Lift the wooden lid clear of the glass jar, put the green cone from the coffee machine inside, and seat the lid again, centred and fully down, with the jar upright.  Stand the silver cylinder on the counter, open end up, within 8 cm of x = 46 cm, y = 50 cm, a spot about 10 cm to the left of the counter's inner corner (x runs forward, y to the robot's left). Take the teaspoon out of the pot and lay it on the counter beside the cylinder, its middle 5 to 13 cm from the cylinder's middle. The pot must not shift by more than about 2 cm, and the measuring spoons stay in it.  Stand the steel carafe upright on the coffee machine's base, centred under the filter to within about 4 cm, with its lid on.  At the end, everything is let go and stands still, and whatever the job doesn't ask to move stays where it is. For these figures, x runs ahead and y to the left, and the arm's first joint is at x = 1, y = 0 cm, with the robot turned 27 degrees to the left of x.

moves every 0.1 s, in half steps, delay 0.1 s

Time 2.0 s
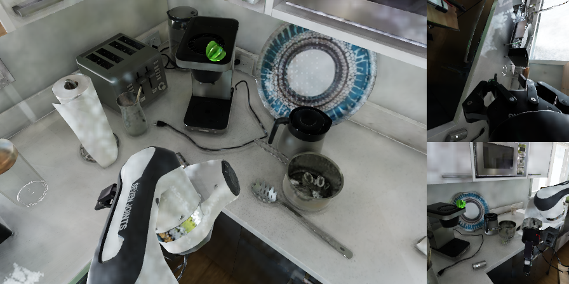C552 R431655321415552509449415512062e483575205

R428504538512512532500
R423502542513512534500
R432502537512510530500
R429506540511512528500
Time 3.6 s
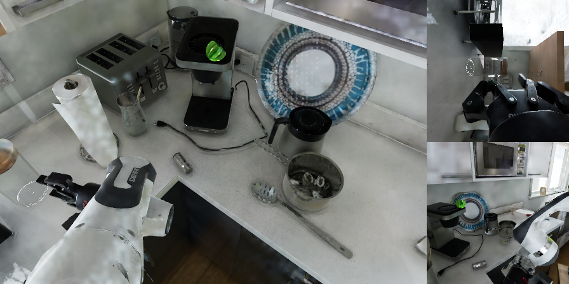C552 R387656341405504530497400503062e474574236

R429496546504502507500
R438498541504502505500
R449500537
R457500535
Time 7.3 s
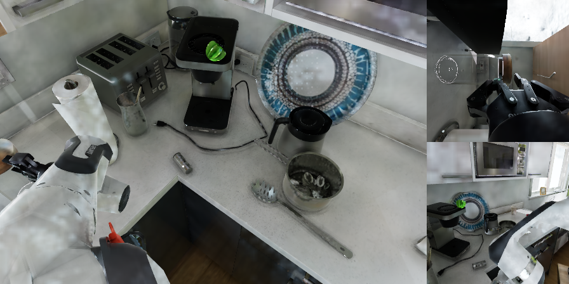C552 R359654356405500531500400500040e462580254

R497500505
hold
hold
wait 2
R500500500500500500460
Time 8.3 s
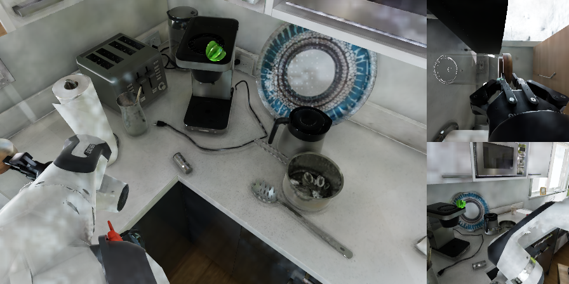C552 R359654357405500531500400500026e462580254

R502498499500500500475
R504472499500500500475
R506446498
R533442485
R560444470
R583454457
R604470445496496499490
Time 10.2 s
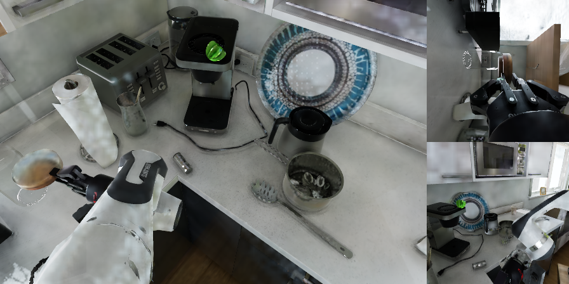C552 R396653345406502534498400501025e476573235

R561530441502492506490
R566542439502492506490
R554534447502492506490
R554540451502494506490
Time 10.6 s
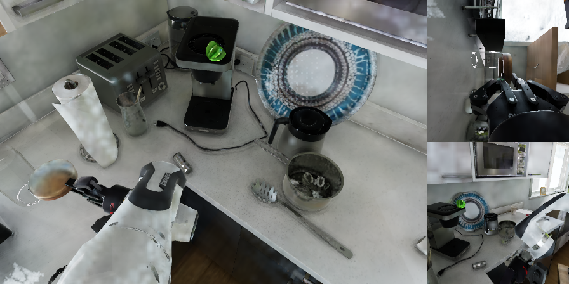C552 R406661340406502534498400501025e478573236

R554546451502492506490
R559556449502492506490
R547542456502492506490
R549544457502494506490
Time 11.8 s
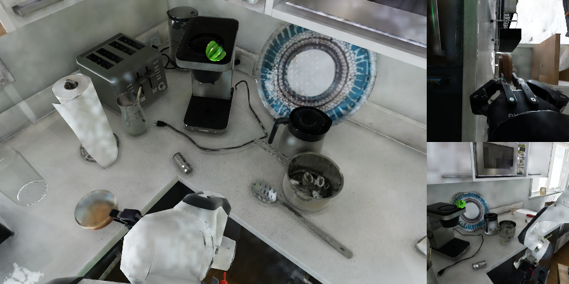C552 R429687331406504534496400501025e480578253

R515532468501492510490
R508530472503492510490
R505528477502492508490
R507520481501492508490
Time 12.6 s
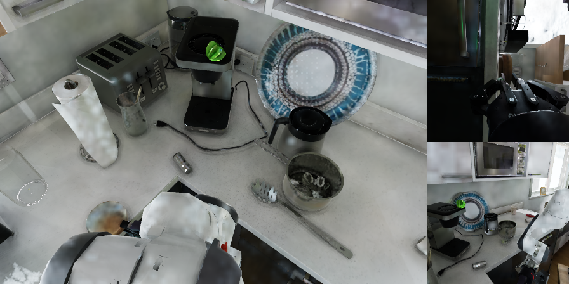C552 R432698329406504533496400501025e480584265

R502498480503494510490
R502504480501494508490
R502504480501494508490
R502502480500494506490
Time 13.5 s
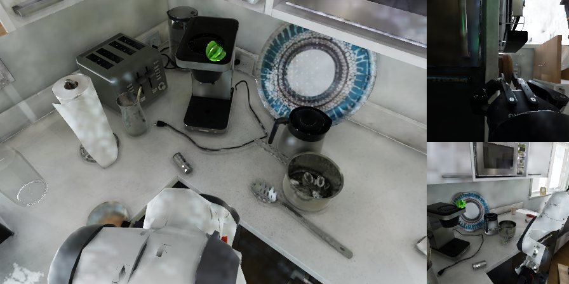C552 R432699328405501533499400501025e480586269

R501500485
R499498490
R498498494
hold
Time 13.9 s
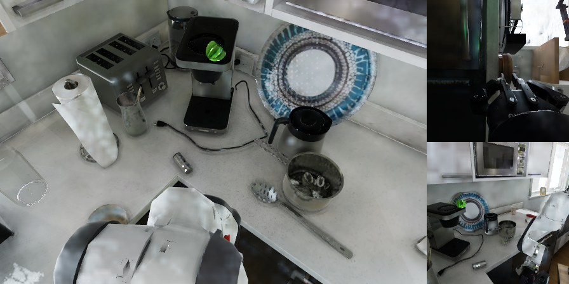C552 R432699327405500531501400501025e481586269

hold
hold
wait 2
R501498502500500500517
R501498502500502500517
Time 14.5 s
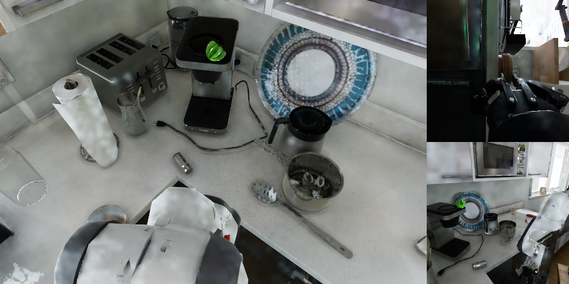C552 R432699326405499530501400501025e481587270

R529492493501500497517
R558486485501500497509
R565482485
R576464494508494491500
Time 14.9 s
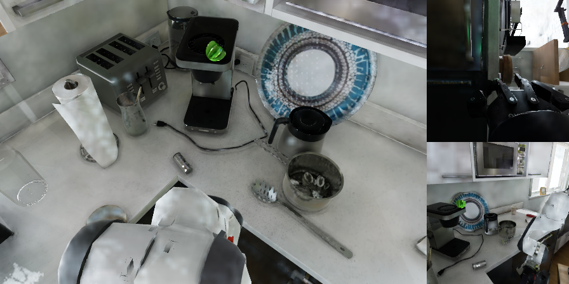C552 R437700324404501529499400502042e483586269

R578448500513486483500
R561446506513486483500
R557440515516482478500
R556440518514478472500
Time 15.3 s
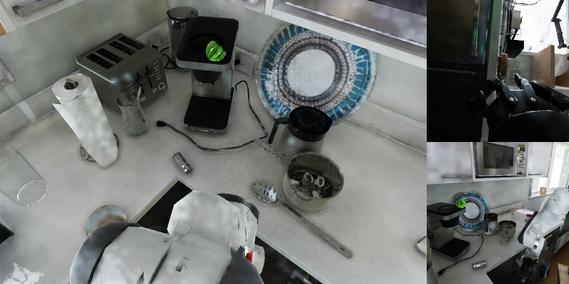C552 R447695323403506522492400494042e486584264

R559438521516474465500
R565434525517472461500
R567430527517472461500
R567430527517472461500
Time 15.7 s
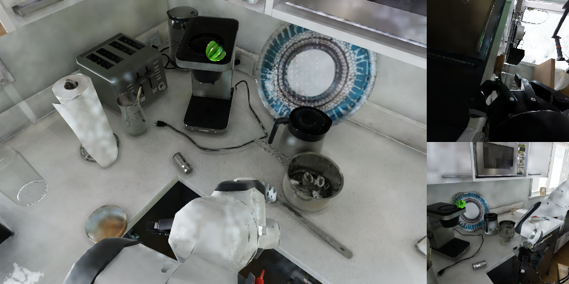C552 R455690324402519509480404483042e487580257

R567434525517474461500
R567436525517474461500
R567438527519474460500
R570440528519474460500
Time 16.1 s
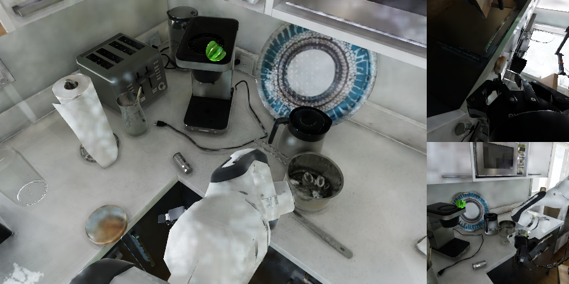C552 R465682327407537496466411469042e487577251

R574444529519474462500
R575448530519472462500
R579454531519472462500
R582458532520470464500
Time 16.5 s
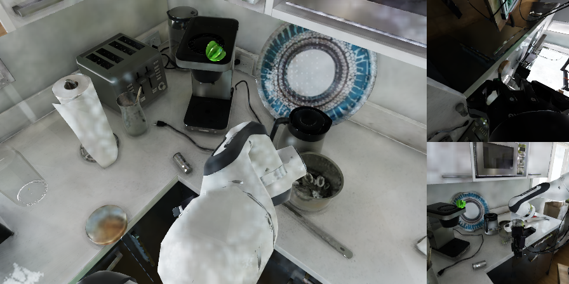C552 R479675330420558486454425453042e487576247

R583462534521468466500
R584466534521468466500
R559474527515476476500
R560482531514476479500
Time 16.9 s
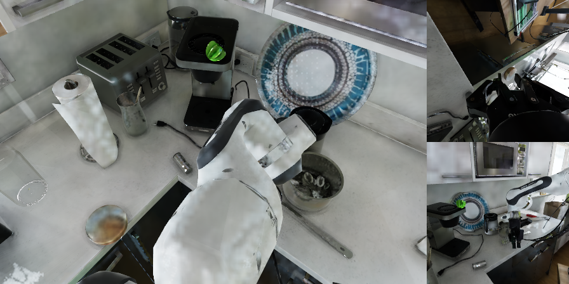C552 R492671334434573481449439439042e487577248

R569488532515474476500
R558492530512478479500
R568492535516478478500
R578494540517476476500
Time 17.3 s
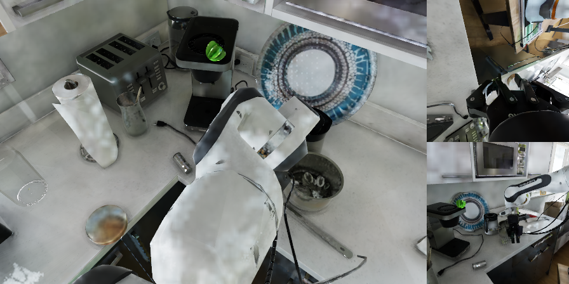C552 R500671335444580478450447431042e487577249

R569494537516480478500
R574492539517478476500
R581494541519476475500
R569492539516478478500
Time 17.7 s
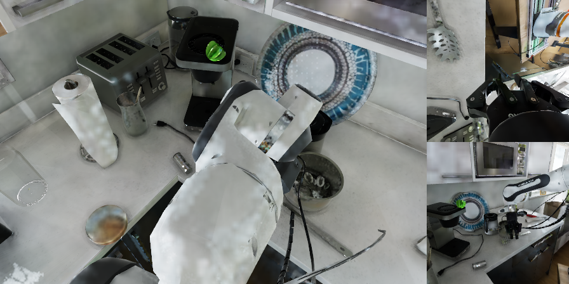C552 R511671339457588478453458423042e487578251

R574492539516478478500
R581492541519476475500
R569492539516478478500
R574492539517478476500
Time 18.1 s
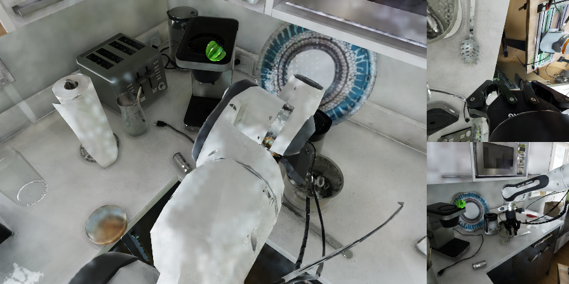C552 R524671343473594480459470414042e487578253

R579490542519476475500
R567492537516478478500
R573490537518478477500
R580490539519476475500
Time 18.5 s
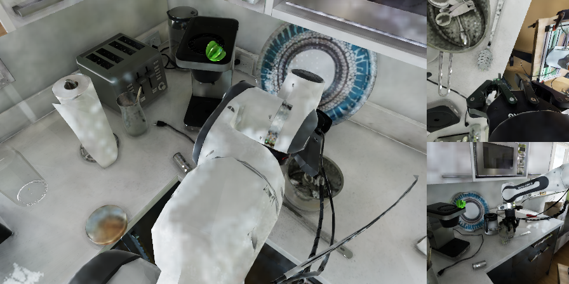C552 R534671346486598484466481408042e488579253

R569490537516480478500
R570492536515480481500
R576494541515480481500
R583496543517480480500
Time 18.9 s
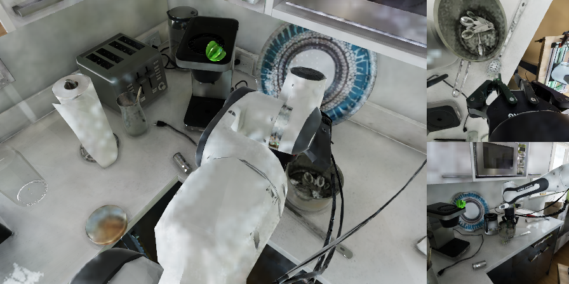C552 R546670350499599490475490404042e488579254

R589498547513484483500
R587500548512488486500
R583500549509490489500
R572498548508492491500
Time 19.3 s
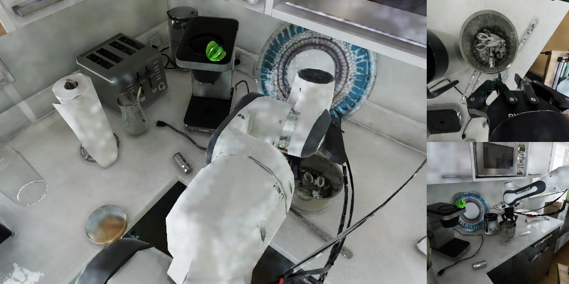C552 R558672354507600495481496402042e490581258

R559498546507494496500
R546496544508498498500
R535494543506498500500
R526494542507500502500
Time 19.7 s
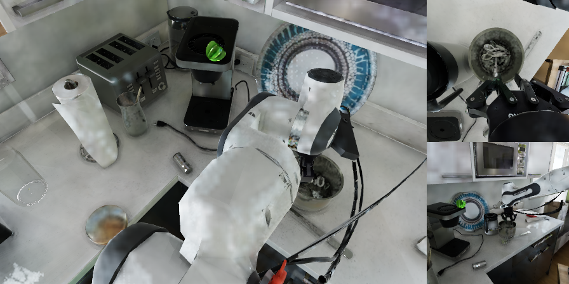C552 R567673357511599494484496401042e492584263

R519492538508500504500
R515492535508500504500
R512492532508500506500
R512492530508502506500
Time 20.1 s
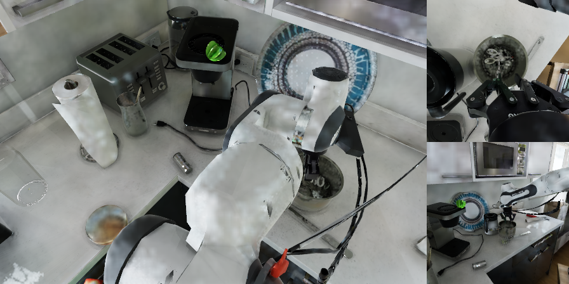C552 R571673359512599495484497401042e493586266

R509490529508502506500
R502490527508502506500
R495488525506500506500
R493488523506500506500
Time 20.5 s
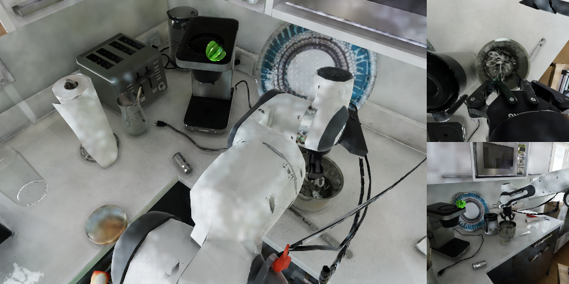C552 R573674360512599495484497401042e494587267

R490488522506500506500
R490488520506502506500
R492488513504502505500
R496492508
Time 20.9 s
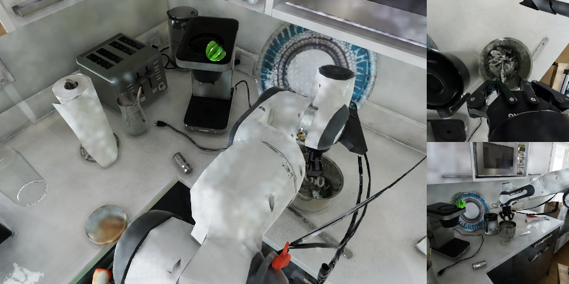C552 R572673362510599497484499401042e494587268

R499496503
hold
hold
hold
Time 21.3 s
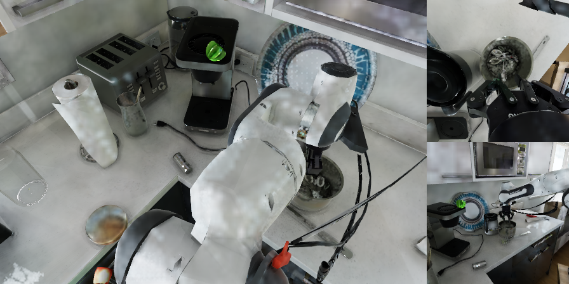C552 R572672363509600498483499401042e494588268

hold
hold
hold
R504528501501498504484
R511556501502496508484
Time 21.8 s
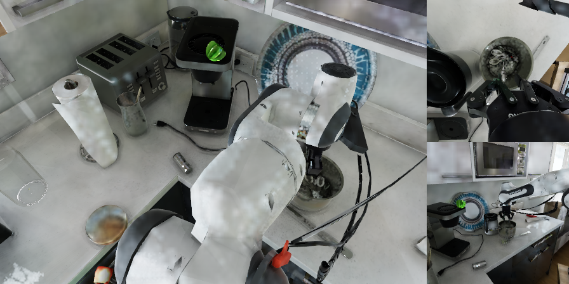C552 R572673363509600498484499401039e495588269

R515582500504496511487
R521598500504498511500
R520598504505498509500
R513588506504498505500
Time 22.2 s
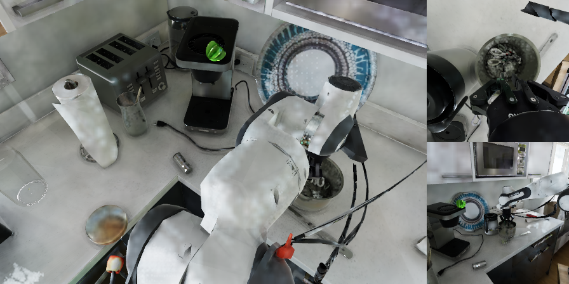C552 R573683362503600497485498401026e497591272

R504572507505498503500
R501556508507500502500
R498544507507500502500
R499536504507500502500
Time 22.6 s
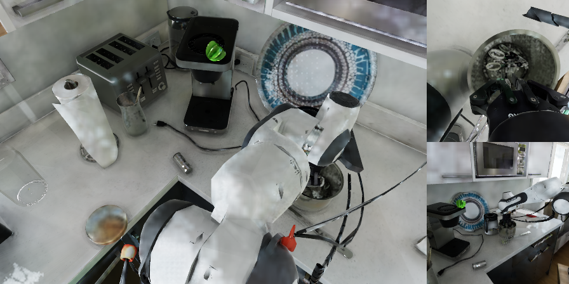C552 R575694362500600497485497401026e499595276

R499528503506500500500
R499524503
R499524503
R497524503
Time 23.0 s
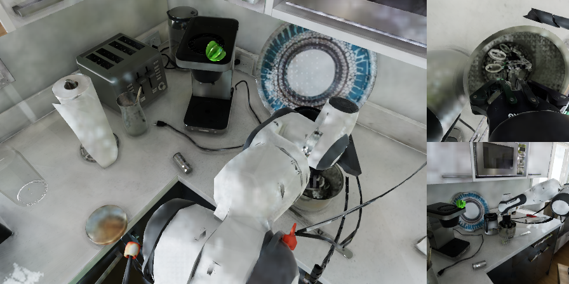C552 R575697363500600497485497401026e500596277

R499526503
R498526501
R498520501
R498514501
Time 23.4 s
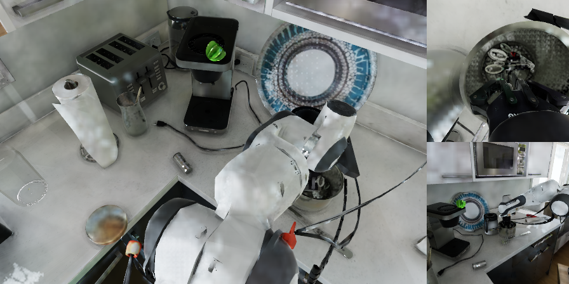C552 R575700363500600497485497401026e500597278

R499508503
R497506503
R496504499
R495500497
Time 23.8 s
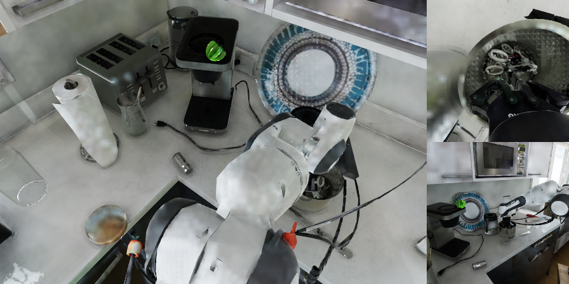C552 R575702363500600499485499401026e500597278

R494496496
R494492496
R495492497
R497494497
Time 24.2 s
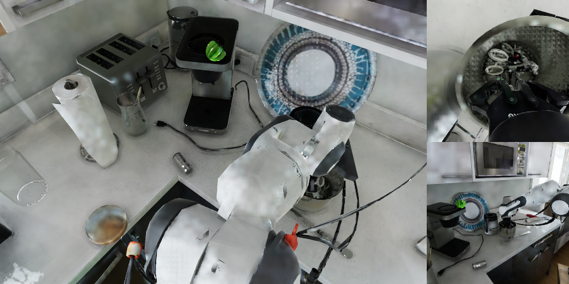C552 R575702363500600500485500401026e500596277

hold
hold
hold
hold
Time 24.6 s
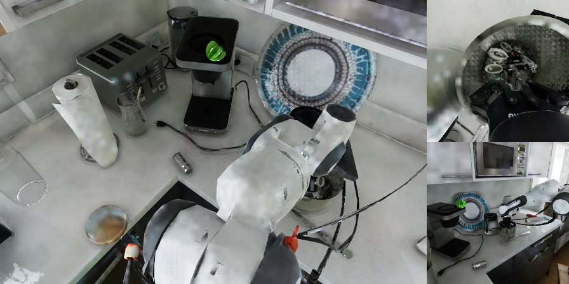C552 R574701363500600500485500401026e500596276

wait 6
R503500501500500500474
R503500501500500500474
R503500501500500500478
R503500501500500500487
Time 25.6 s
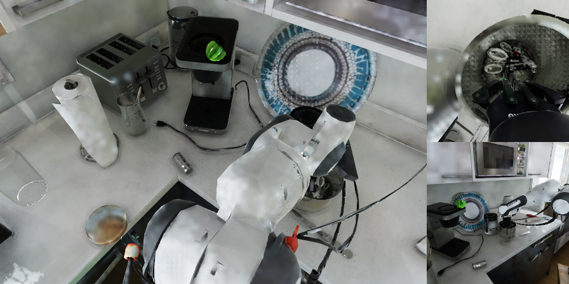C552 R574701363500600500485500401013e500596276

R504488501500500506487
R505478503500500513487
R507472502502500520490
R505468503503500528490
R506470504503500530490
